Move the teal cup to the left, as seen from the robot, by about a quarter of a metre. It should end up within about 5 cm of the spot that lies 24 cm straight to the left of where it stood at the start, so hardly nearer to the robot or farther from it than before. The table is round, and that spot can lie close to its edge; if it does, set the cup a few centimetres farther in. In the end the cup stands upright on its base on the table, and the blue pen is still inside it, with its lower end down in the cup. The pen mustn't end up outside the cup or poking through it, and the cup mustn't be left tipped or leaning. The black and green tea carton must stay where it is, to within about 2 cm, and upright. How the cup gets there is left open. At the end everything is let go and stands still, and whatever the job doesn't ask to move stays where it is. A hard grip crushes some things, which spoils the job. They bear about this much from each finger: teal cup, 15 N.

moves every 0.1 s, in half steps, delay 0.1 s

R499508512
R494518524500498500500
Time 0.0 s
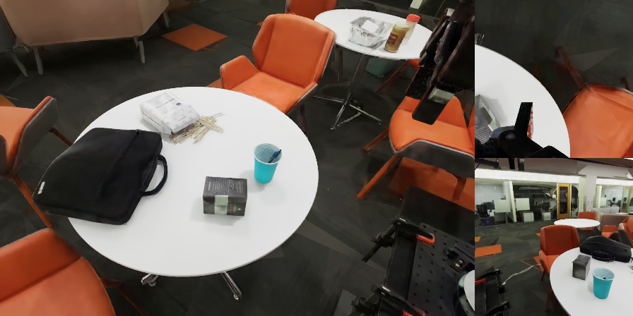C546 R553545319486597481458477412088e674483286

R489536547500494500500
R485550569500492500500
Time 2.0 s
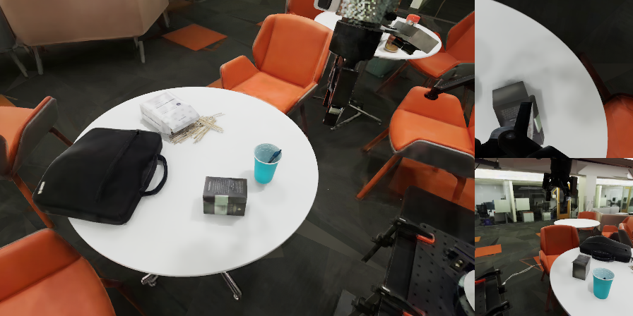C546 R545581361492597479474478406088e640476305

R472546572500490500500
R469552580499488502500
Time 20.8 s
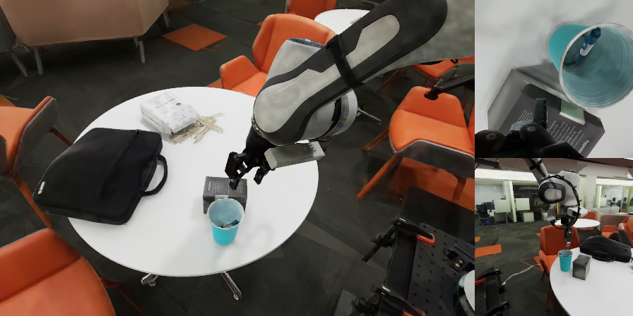C546 R510631358478597488416475452079e595492313

R506502499502504494509
R503502500501504496500
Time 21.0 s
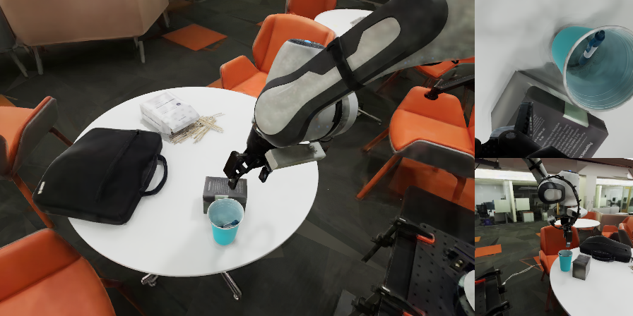C546 R510631358479597488416476452088e595492312

hold
hold
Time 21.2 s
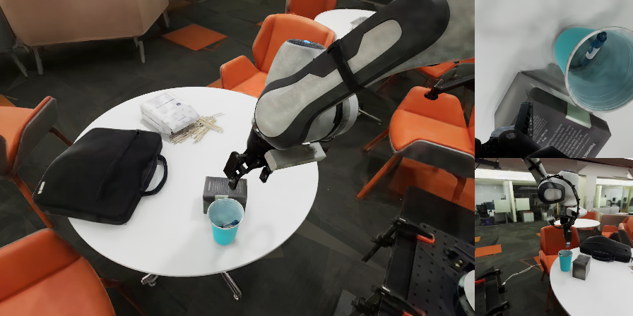C546 R510631357480597489415477453088e595492312

hold
hold
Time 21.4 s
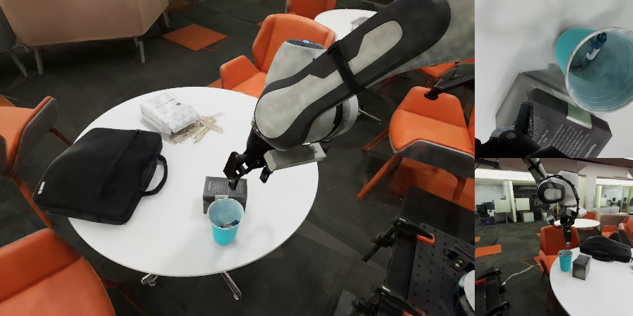C546 R511631358480597489415477453088e595492312

hold
hold
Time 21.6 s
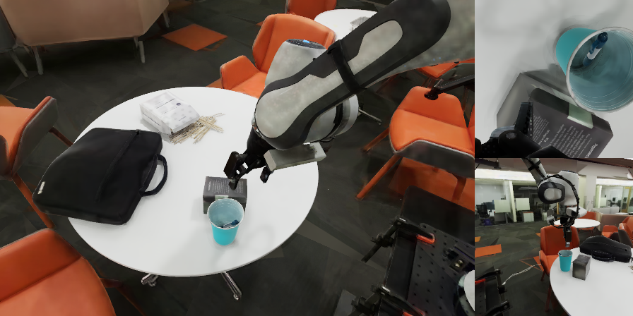C546 R511631358480597489415477453088e595492312

hold
hold
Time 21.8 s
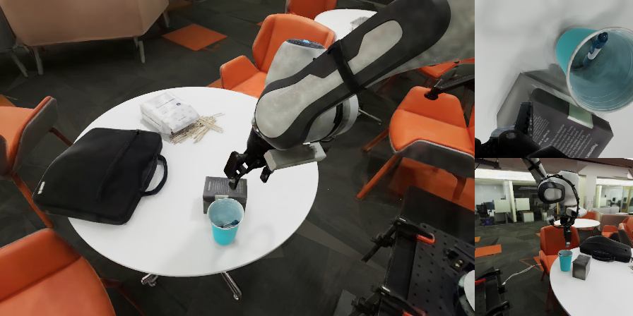C546 R511631358480597489415477453088e595492312

hold
hold
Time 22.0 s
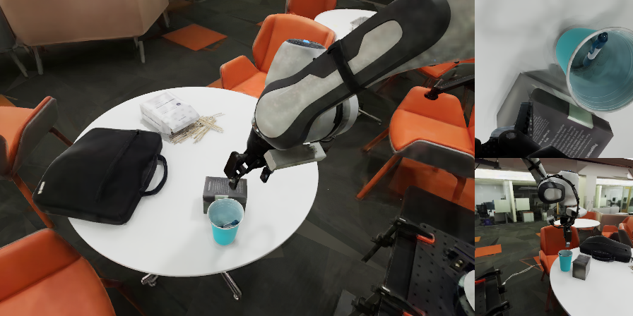C546 R511631358480597489415477453088e595492312

hold
hold
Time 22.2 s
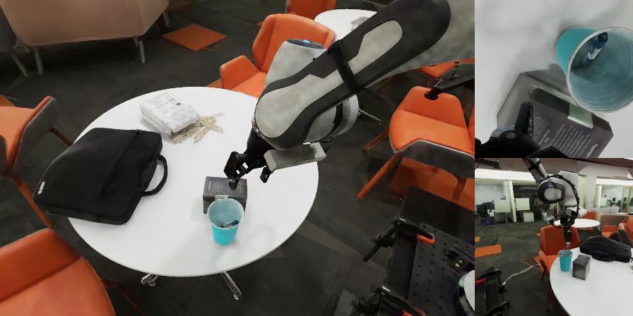C546 R511631358480597489415477453088e595492312

hold
hold
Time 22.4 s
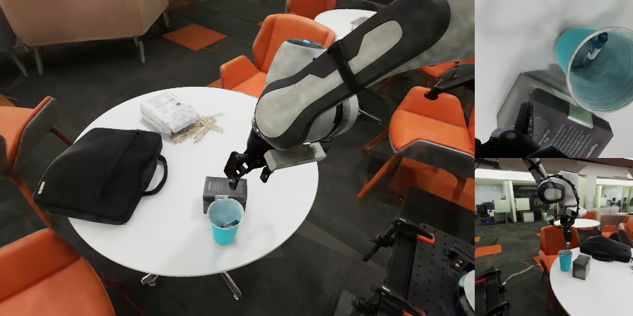C546 R511631358480597489415477453088e595492312

hold
hold
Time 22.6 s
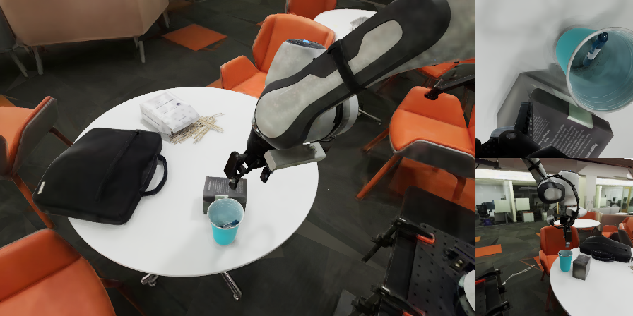C546 R511631358480597489415477453088e595492312

done
